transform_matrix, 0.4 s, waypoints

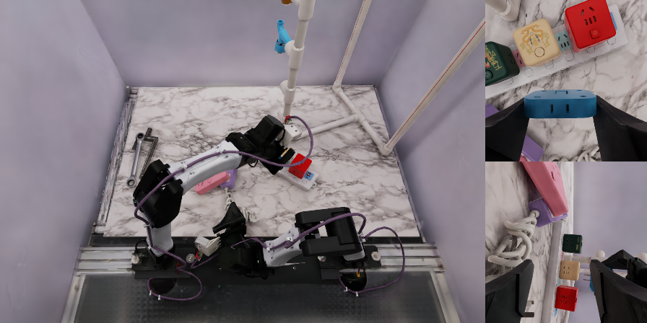R 132 80 96, 89 42 -19, 21 -2 98, 62. L 299 -69 155, 38 -57 -73, -82 -57 1, 65. Camera -168 44 968, 49 0 -87, -1 -100 0
right matrix: -0.403 0.213 0.890 0.132 0.909 -0.017 0.415 0.080 0.103 0.977 -0.187 0.096; gripper: 0.062
left matrix: 0.417 -0.824 0.383 0.299 -0.598 -0.566 -0.567 -0.069 0.684 0.007 -0.729 0.155; gripper: 0.065

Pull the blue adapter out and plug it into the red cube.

right matrix: -0.307 0.146 0.940 0.129 0.936 -0.134 0.326 0.062 0.174 0.980 -0.096 0.109; gripper: 0.064
left matrix: 0.563 -0.594 0.575 0.317 -0.427 -0.805 -0.412 -0.161 0.707 -0.014 -0.707 0.162; gripper: 0.025
